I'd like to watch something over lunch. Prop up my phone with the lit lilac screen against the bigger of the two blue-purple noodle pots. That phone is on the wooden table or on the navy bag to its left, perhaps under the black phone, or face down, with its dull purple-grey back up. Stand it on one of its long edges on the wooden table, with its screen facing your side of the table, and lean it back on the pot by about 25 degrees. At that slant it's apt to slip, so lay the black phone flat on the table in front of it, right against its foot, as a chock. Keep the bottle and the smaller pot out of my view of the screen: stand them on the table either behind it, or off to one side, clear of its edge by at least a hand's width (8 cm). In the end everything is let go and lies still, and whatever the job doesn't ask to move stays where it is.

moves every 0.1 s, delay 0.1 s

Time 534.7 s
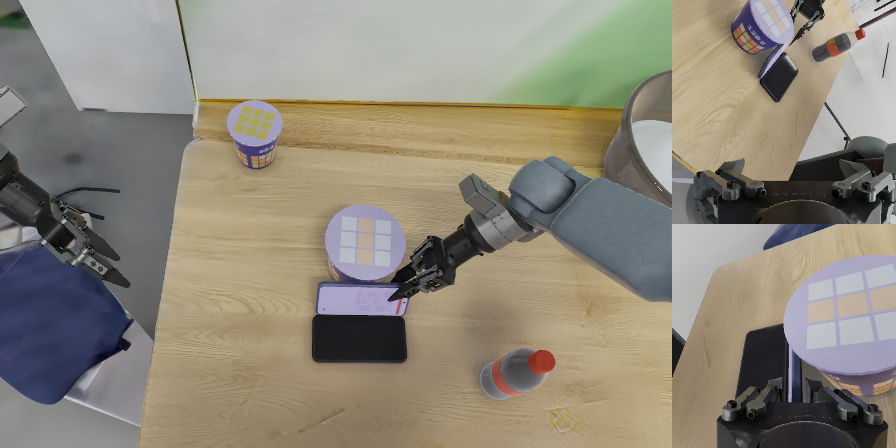C564 R546713319436571471501539592024e619605274 L453667310567565465538429440102e396563263

R521478510
R525472508500500499509
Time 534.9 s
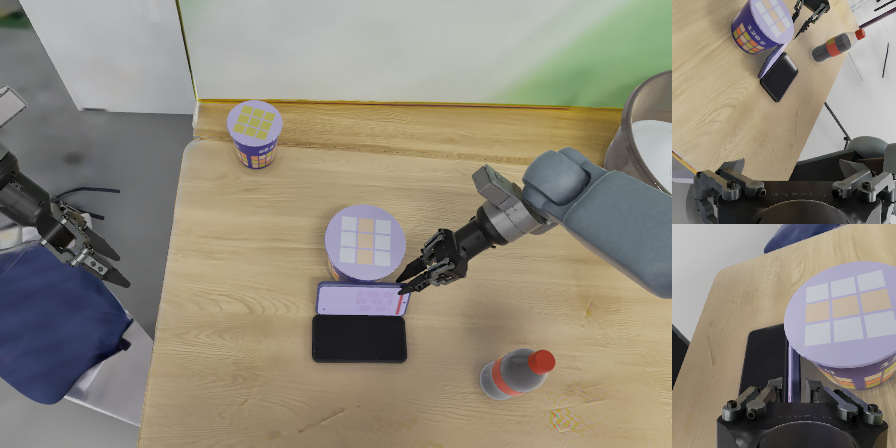C564 R550709321436571471501539592024e620603273 L453667310567565465538429440102e396563263

R529467506500500499509
R530461503501501500539
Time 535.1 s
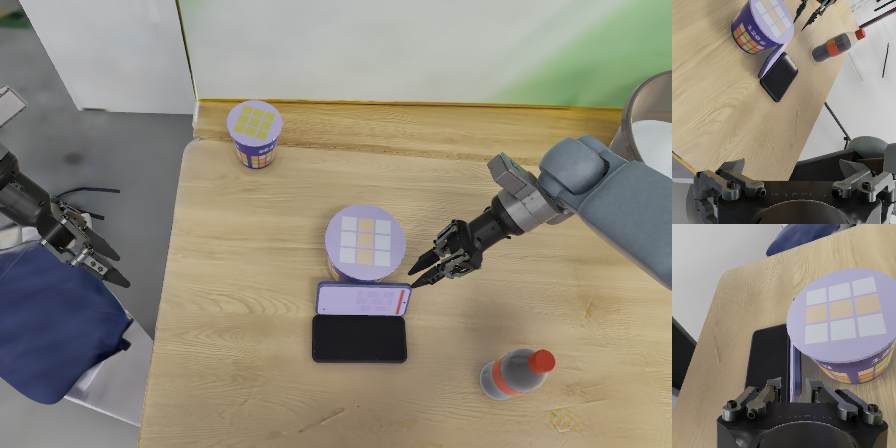C564 R555703322436571470501539592029e622601271 L453667310567565465538429440102e396563263

R529459499501501500535
R522467498500500500539e507481488
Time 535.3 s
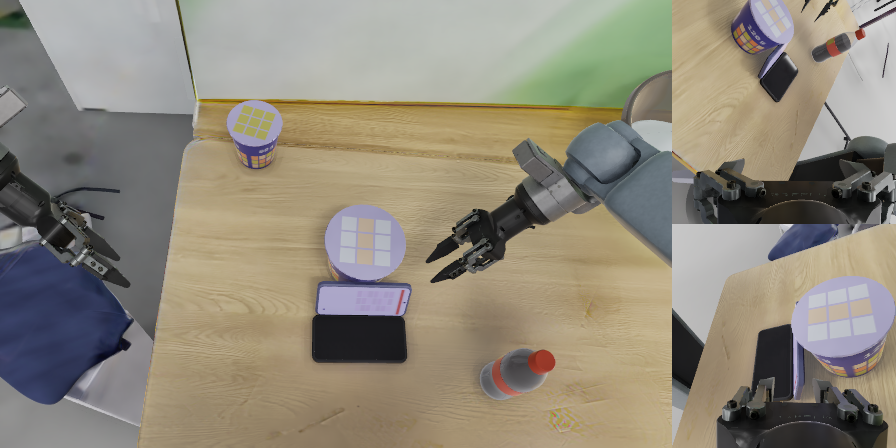C564 R561695323436571471502539592049e624597268 L453667310567565465538429440102e396563263

R514477499500500500522e502484494
R508490498500500499512
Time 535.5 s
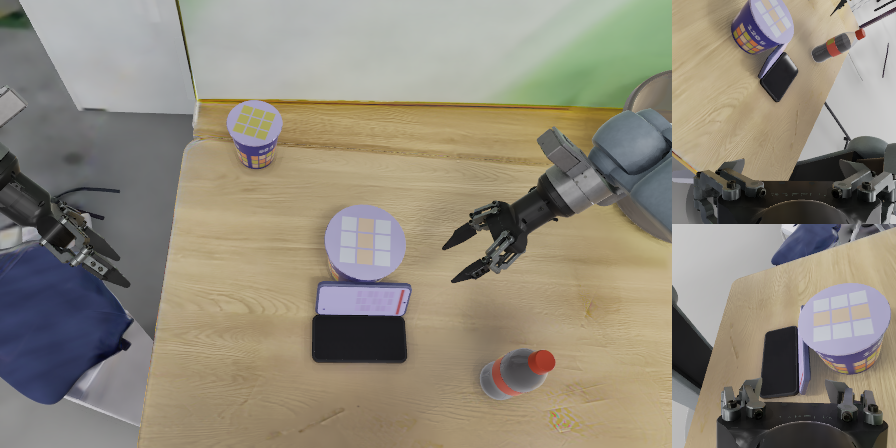C564 R565688323436571471502539592072e626594265 L453667310567565465538429440102e396563263

R503497499
R500501498
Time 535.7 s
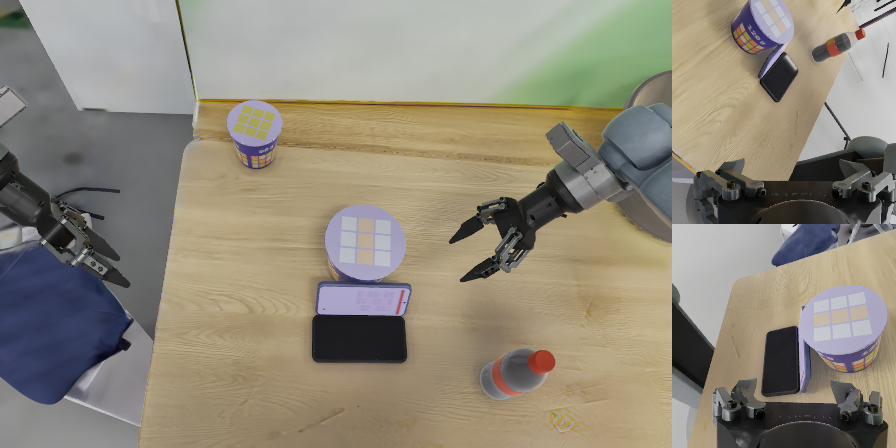C564 R566686323436571472502538592079e626592265 L453667310567565465538429440102e396563263

R501501499
R501501499
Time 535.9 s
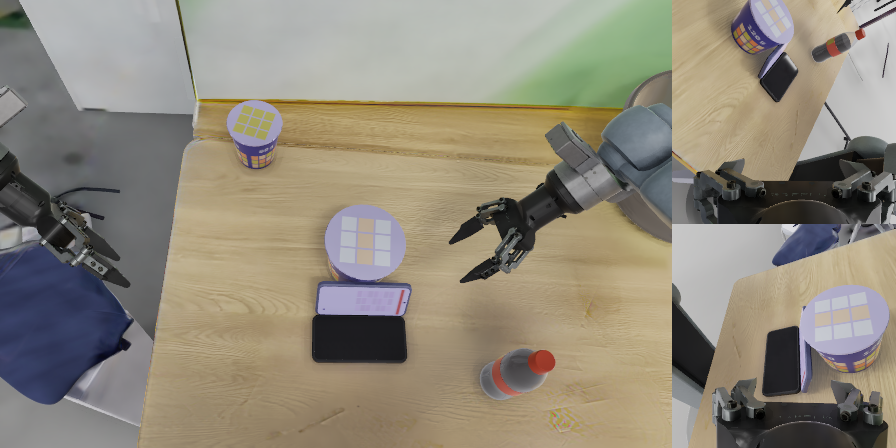C564 R566686323436571472502539592079e626592265 L453667310567565465538429440102e396563263

hold
hold
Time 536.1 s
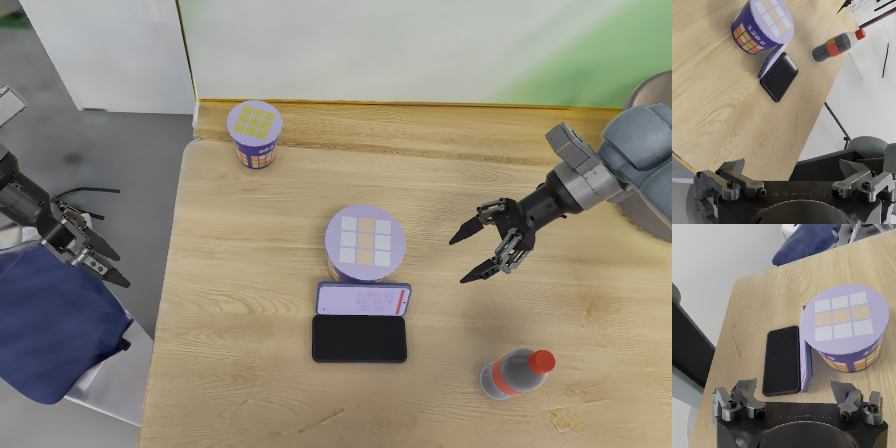C564 R566686323436571471502539592079e626592265 L453667310567565465538429440102e396563263

hold
hold
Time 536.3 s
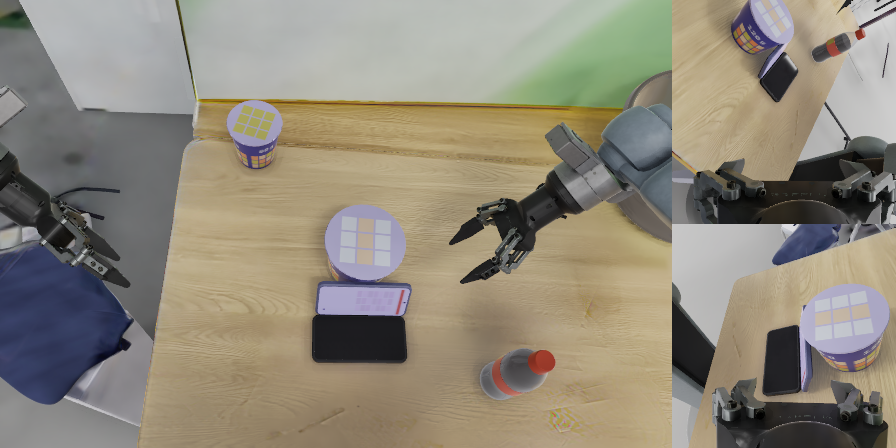C564 R566687322436571471502539592079e626592265 L453667310567565465538429440102e396563263

hold
hold
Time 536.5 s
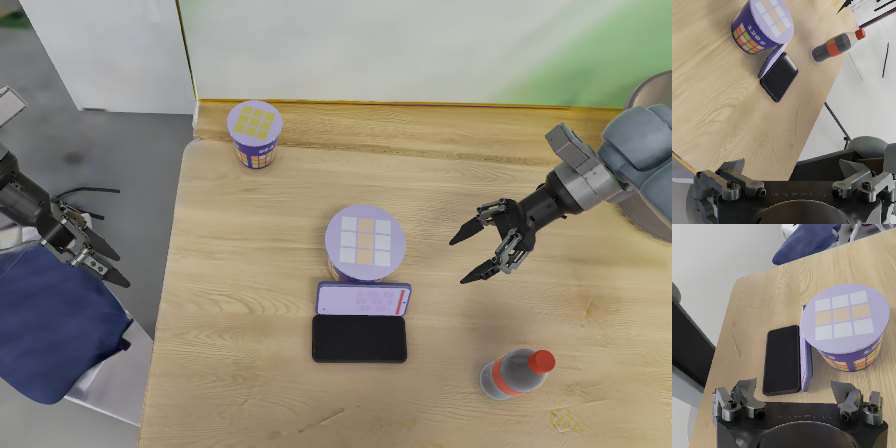C564 R566687322436571471502539592079e626592265 L453667310567565465538429440102e396563263

hold
hold
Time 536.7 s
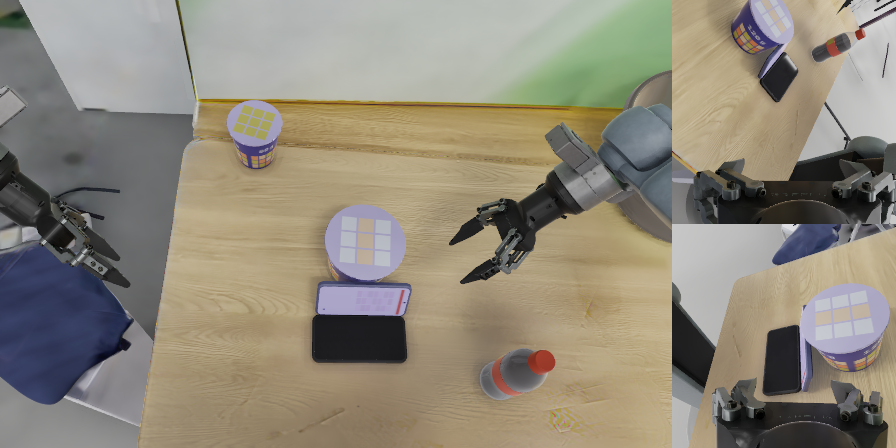C564 R566687322436571471502539592079e626592265 L453667310567565465538429440102e396563263

hold
hold
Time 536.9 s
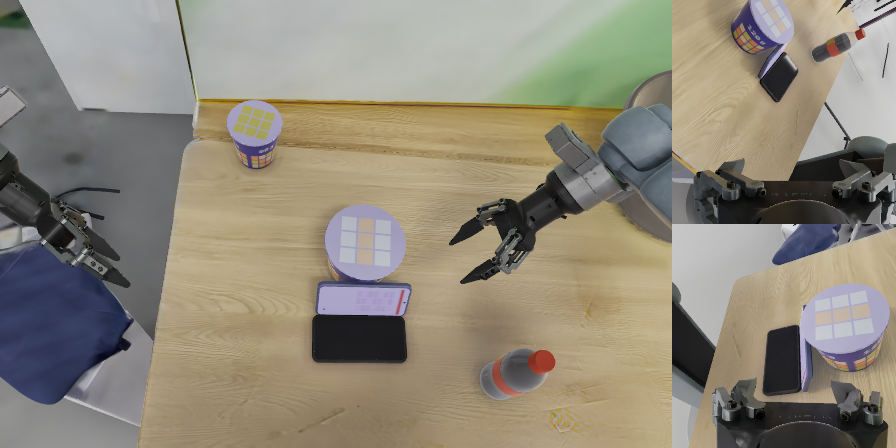C564 R566687322436571471502539592079e626592265 L453667310567565465538429440102e396563263

done
